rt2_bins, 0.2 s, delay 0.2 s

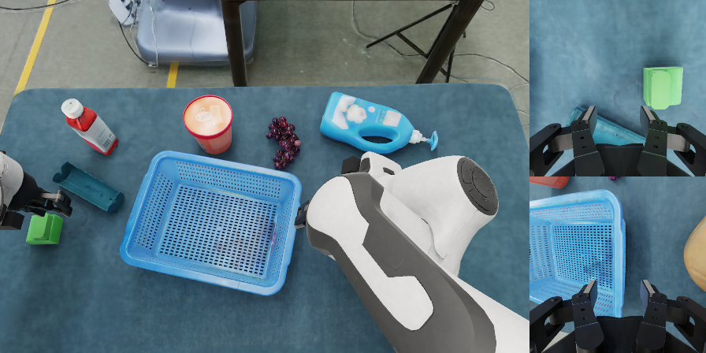R 442 -119 177, 10 46 -88, -18 -86 -47, 50. L 496 425 121, -1 -3 -100, 2 100 -3, 50. Camera 267 -50 843, 38 3 -92, 0 -100 -3

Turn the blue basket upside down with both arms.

0 128 128 128 128 128 128 105 134 98 140 103 130 119 106
